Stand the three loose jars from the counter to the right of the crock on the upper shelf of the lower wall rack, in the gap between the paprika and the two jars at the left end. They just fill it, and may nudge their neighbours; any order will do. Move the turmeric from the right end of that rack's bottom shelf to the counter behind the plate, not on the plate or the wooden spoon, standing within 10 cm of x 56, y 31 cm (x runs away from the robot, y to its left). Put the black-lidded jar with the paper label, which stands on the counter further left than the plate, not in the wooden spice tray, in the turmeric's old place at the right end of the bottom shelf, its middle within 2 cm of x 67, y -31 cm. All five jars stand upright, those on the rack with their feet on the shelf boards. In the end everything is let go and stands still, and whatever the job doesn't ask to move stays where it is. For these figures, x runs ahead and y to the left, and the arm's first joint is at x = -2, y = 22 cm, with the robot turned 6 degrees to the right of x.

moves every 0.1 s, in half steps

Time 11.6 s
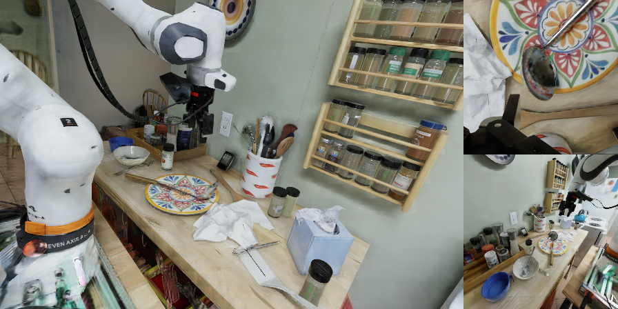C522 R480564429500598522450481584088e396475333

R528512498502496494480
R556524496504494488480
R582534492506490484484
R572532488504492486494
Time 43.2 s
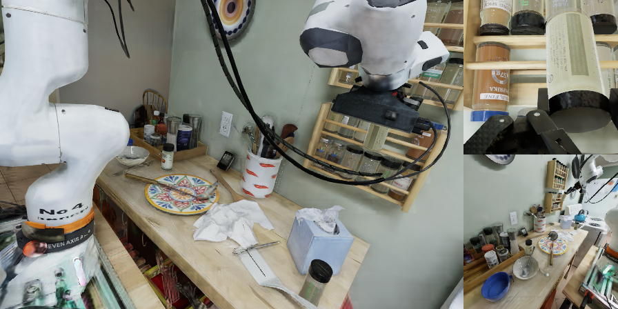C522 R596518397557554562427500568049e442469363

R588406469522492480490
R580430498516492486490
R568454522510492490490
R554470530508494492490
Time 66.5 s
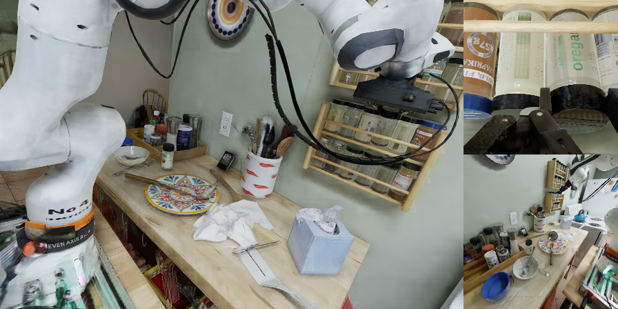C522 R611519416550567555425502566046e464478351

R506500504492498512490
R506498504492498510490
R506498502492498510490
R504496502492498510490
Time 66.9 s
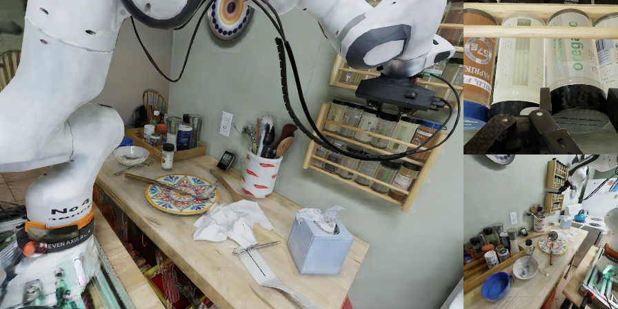C522 R612521417547572552425502566046e467480352

R504496502492498510490
R504496500492500510490
R502498500492500512490
R502500500492498512490
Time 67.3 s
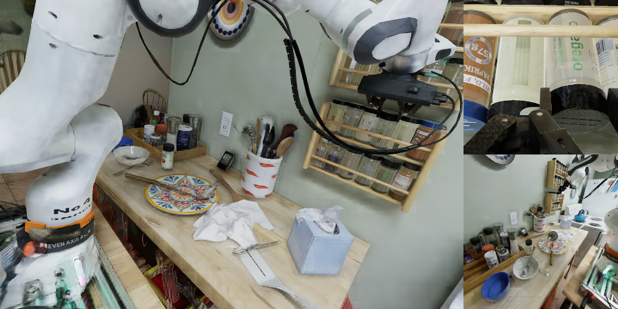C522 R613521418544576548425502566046e470482353

R502502498494498510490
R500502498498498506490
hold
R498502494
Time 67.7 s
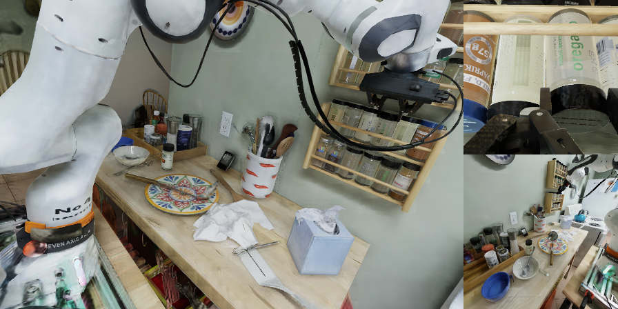C522 R613521418543577547425502566046e471483353

R498502494
R496502494
R496502494
R498502494
R498502496
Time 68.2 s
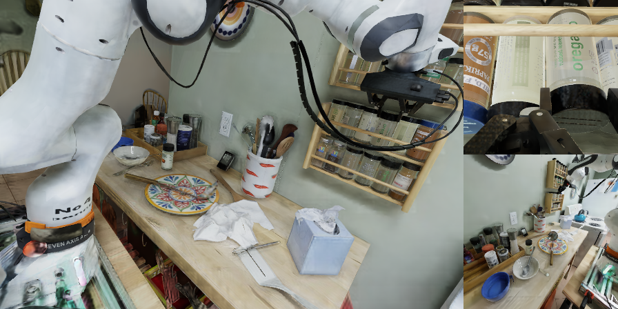C522 R613521418542577547424501565046e472483353

R498500496
hold
hold
hold
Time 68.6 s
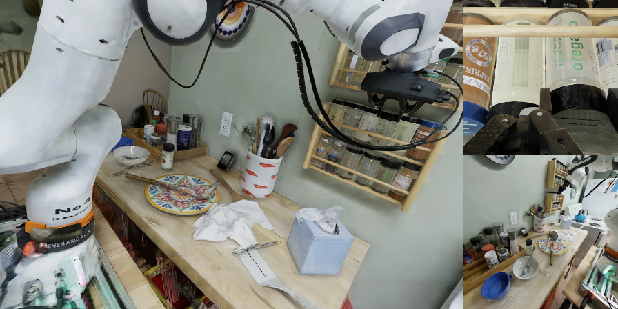C522 R613521418541578548424500565046e472483353

R498500498498500500514
hold
hold
R500498500500500500496
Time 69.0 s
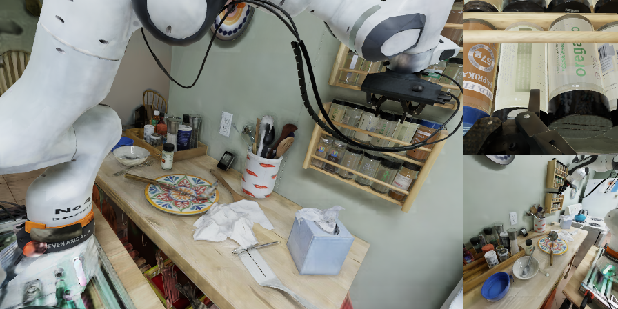C522 R613522417541578547424501565058e472483353

R500494504500500500490
R498494506500500500493
R500494504
R500494504
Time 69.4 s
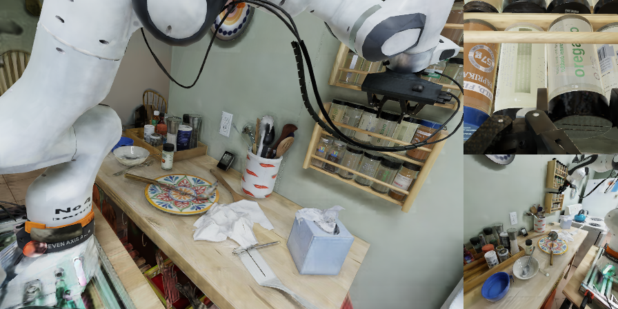C522 R613522417541578547424501565050e472483353

R500494504
R500496504
R498498504
hold
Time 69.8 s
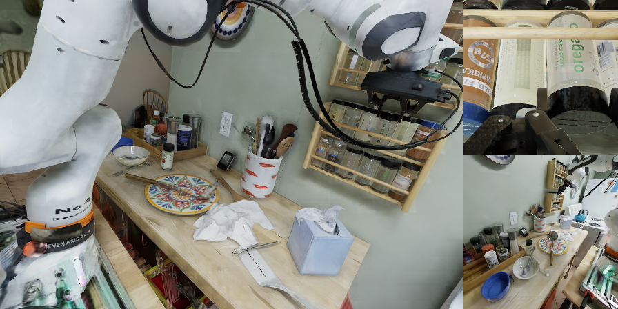C522 R613521418541578547424501565050e472483353

hold
R482488480500504500500
R464474458500508500500
R456470450500510500500
R444490432502518498500
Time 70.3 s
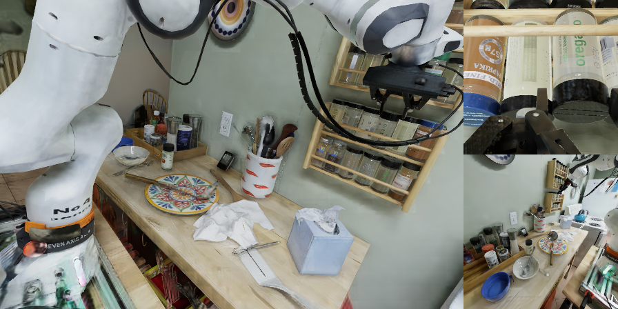C522 R612517414543577547426500567050e469481352

R436518424502524498500
R436540426502526496500
R462570434502526492500
R486592444502526488500
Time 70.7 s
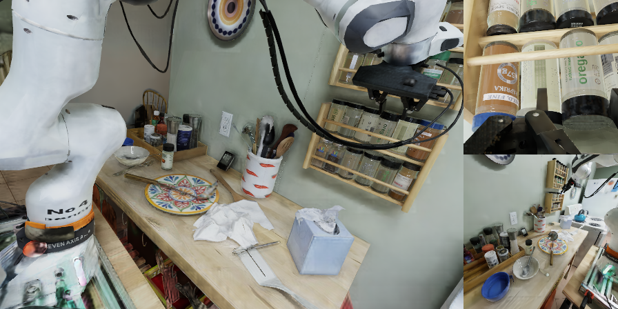C522 R607519406549575545434498575050e459475352

R506602452504524484500
R518606460508522482500
R528604462510520478500
R528590468510516480500
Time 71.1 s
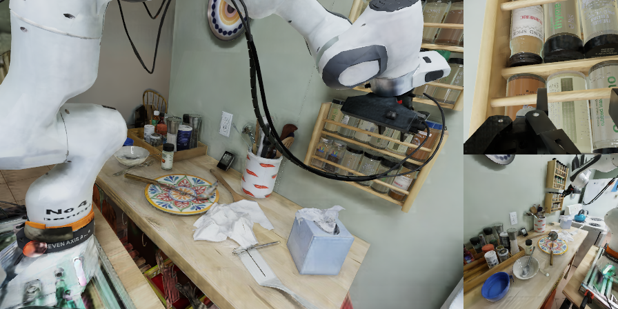C522 R610532402559569542443500582050e459476351

R534590472514516476500
R540586474516514472500
R530568478512510476500
R528568478512510478500
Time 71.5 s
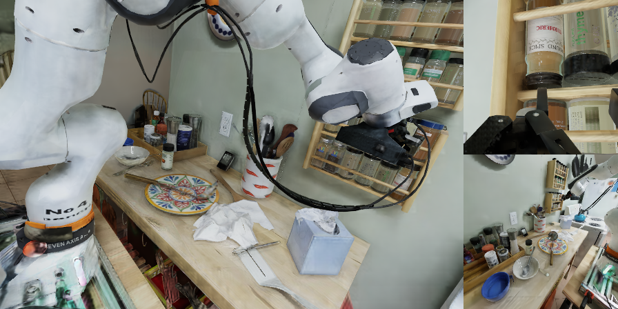C522 R616542401569559542448500585050e466480346

R528560476512510478500
R526556476512510478500
R516548478508508482500
R514544478506506484500
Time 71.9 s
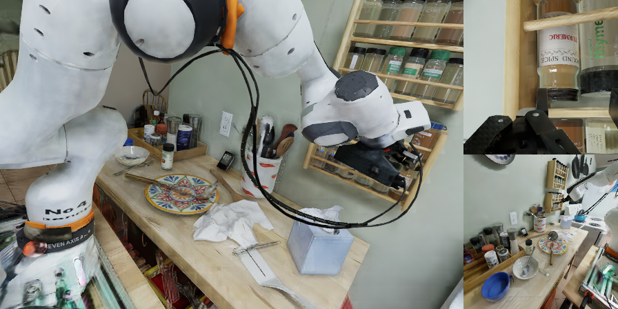C522 R620548400576550543451499587050e473487339

R510536480504506486500
R508532482502506486500
R506530482502504488500
R504528482500504488500
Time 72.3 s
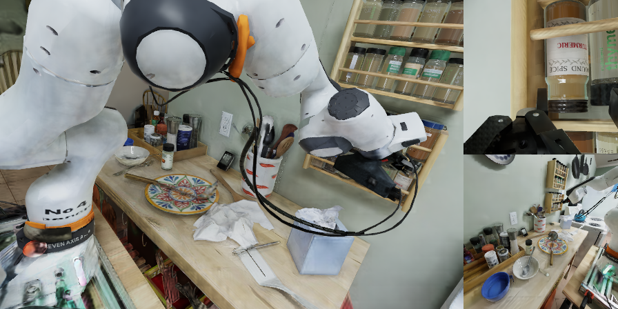C522 R622551400579545542453498588050e478492335

R504528482500504488500
R506528482500504488500
R502524484500502490500
R500518484498502492500
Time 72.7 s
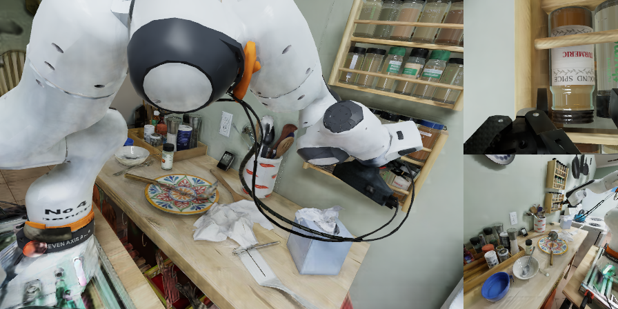C522 R624554399581541542454498589050e480496332

R498512484498502494500
R498506484496502494500
R496504486496502494500
R496504486496500494500
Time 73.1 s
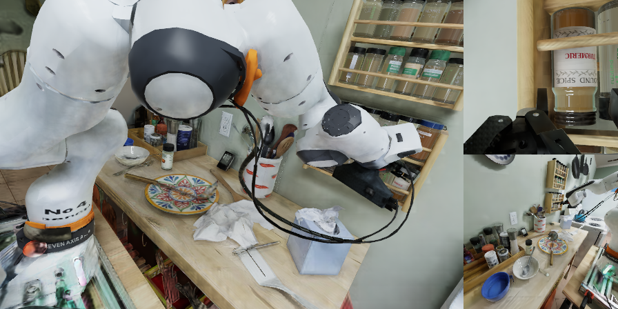C522 R624554399582540542455498589050e481498331

R496508488
R494510490
R492510496
R492506500
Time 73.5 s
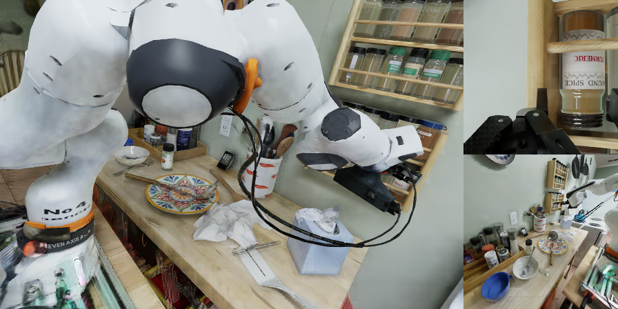C522 R624555397582539542455500589050e481499329

R492502504
R496500504
hold
hold
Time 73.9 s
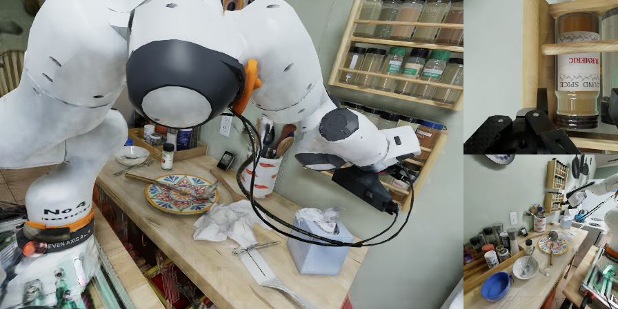C522 R623556398582539542454500589050e481499329

hold
hold
R518514508498502502488
R536528518498502502488
R544530526498502502491
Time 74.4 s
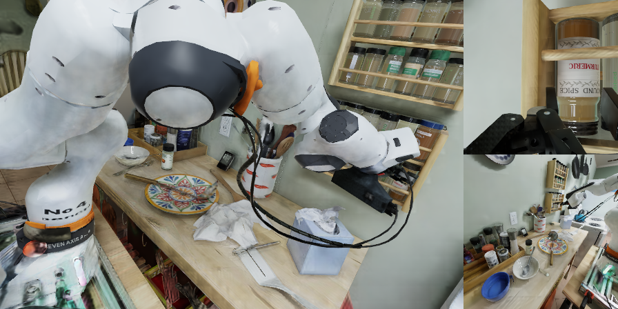C522 R624558398582540542454501589038e482500330

R550524530
R548512530
R544506524
R534504518
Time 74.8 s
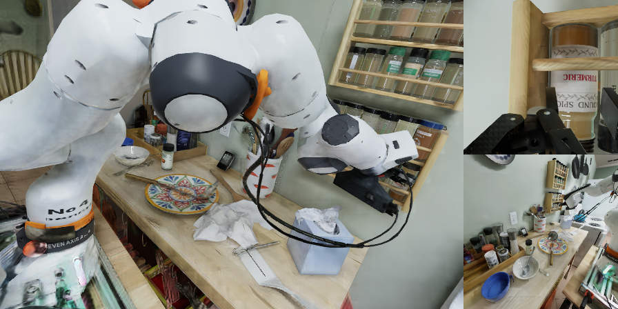C522 R628560402582540541454503589038e486502335

R524504516
R516502516504502502500
R510502516504504502500
R510500512504504502500
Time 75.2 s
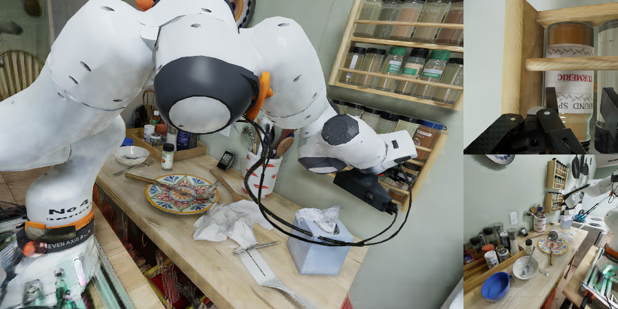C522 R628560404582540541454503589038e486502336

R512498506504504502500
R516486500504504502500
R520472492504504502500
R522460492504504502500
R520450496504502504500
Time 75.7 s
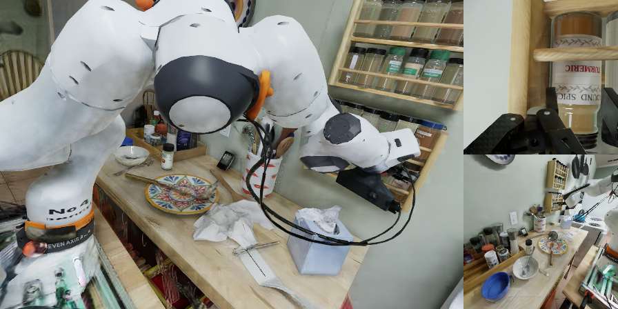C522 R630558403583539541455503589038e486502336

R520460506504502504500
R520470512504502506500
R518482514504502506500
R518490516504502506500
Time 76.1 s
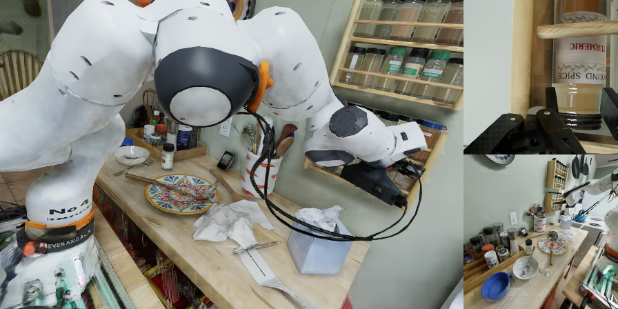C522 R631554403583538541454503589038e486501337

R520492516504502506500
R516494516504502506500
R514494514504502506500
R512496512502502506500
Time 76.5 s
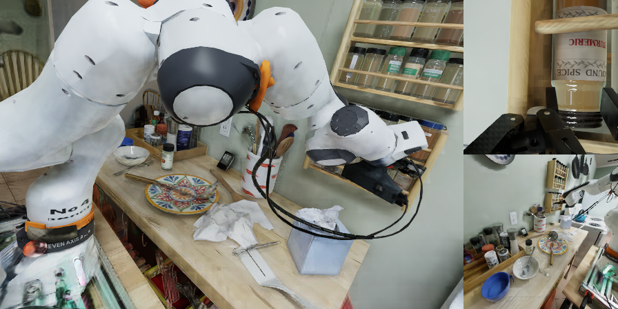C522 R632553404583538541455502589037e486501339

R512496510502502506500
R510496510502502506500
R510496508
R508498506
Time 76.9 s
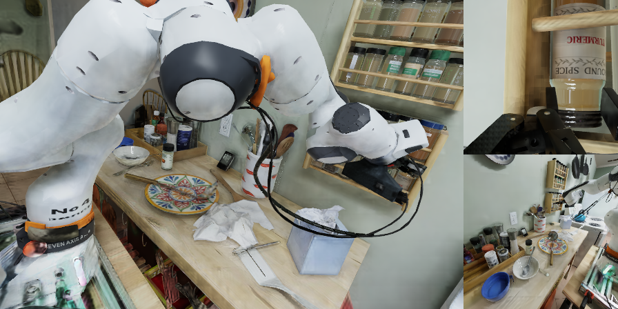C522 R633553405582540541455501589037e486500341

R506498504
hold
hold
hold
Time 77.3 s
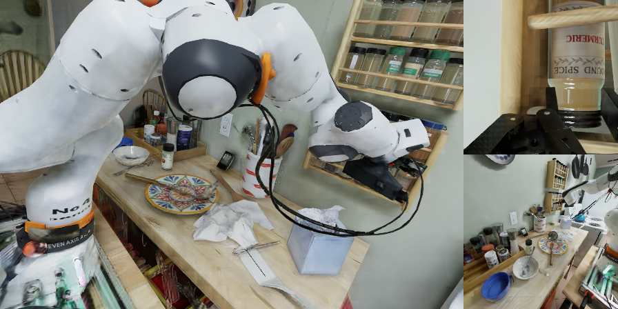C522 R633553406582540541455500589038e486500342

R500500496
R500500496
R500500496
R500500496
R500500496
R500500496
R500500496
R500500496500500498490
R500500496500500498490
R500500494500500498492
R500500496500500498492
R500500496500500498492
R500500496
R500500496
R500500496
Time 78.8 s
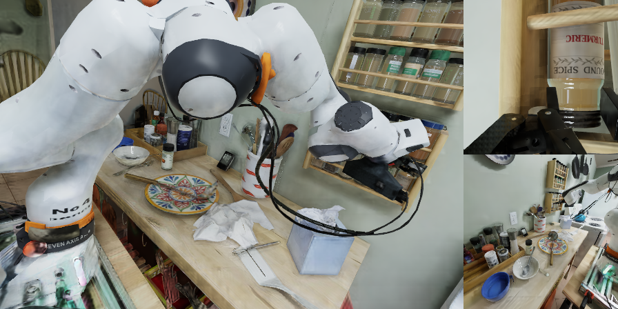C522 R633553406582540541455500589036e486500342

R500500496
R500496498
R500492500
R494490500
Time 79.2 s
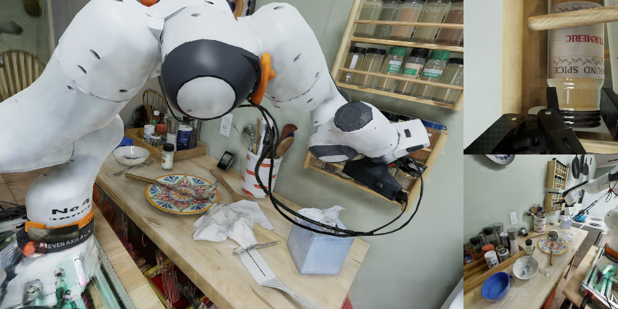C522 R633553405582540541455500589036e486500341

R488490500
R488490500
R488494502
R486498504
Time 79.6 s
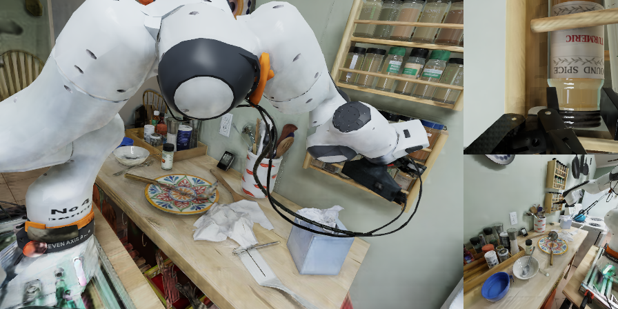C522 R632553404582540541456499590036e486499340

R488498506
R490496508
R492496510
R494496512
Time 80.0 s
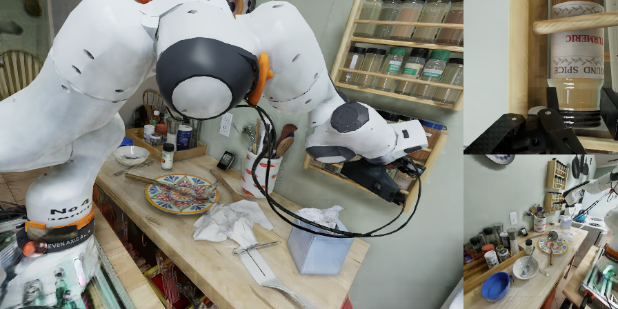C522 R631553403582540540456500590036e485499340

R494496512
R494496512
R494496512
R494498512
R494498512
R496498512
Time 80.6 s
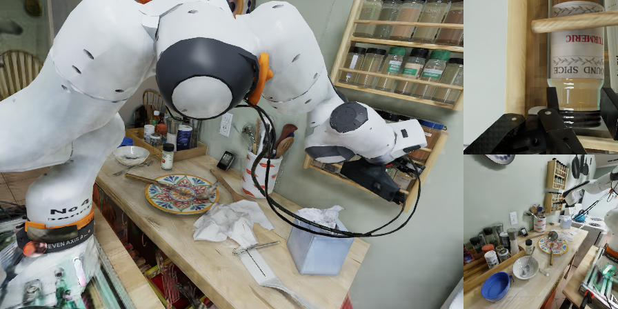C522 R631553404582539541455501590036e485499340

R496498510
R498498506
hold
hold
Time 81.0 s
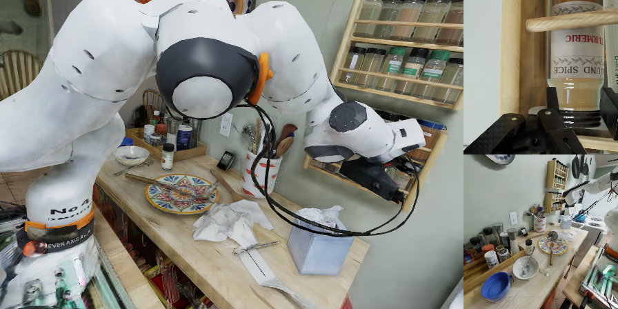C522 R631553405582539541455501589036e485499340

hold
R500498502500500502514
R500498502500500502507
R500500500500500502506
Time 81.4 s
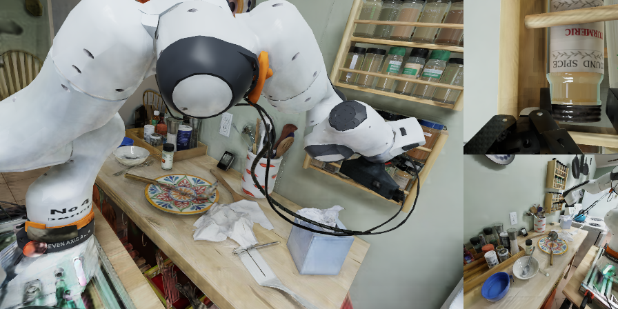C522 R631552405582539541455501589044e485499340

hold
R500508498
R500510496
R500510496
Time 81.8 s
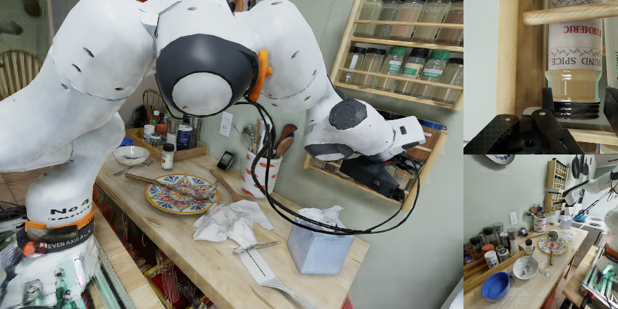C522 R630552405582539541455501589043e485499340

R502508496
R502504498
hold
hold
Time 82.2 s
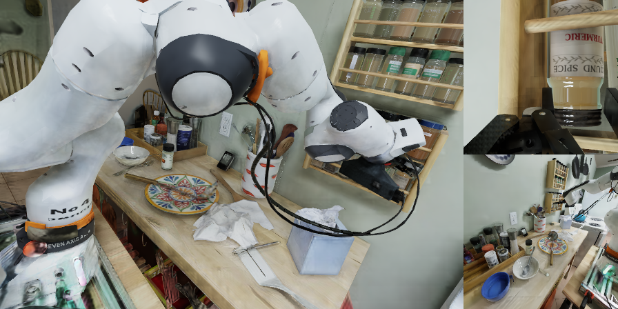C522 R630553405582540541455501589043e485499340

R506496502
R512496504
R516496506
R516496504
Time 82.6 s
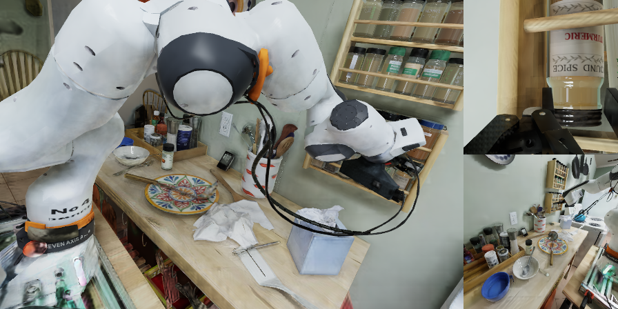C522 R631553405582540541455501589043e485498341

R514496504
R510496502
R508496502
R508496502
R508496502
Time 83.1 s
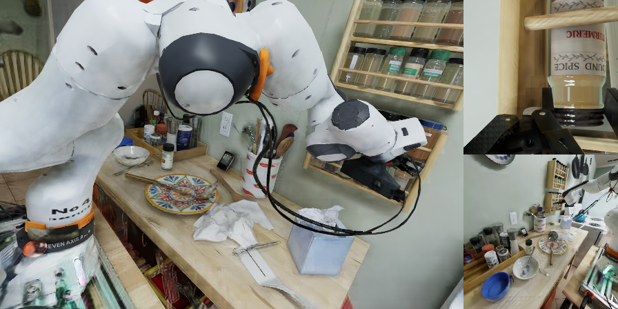C522 R632553406582540541455501589043e485499342

R508498502
R506498502
R504500500
hold
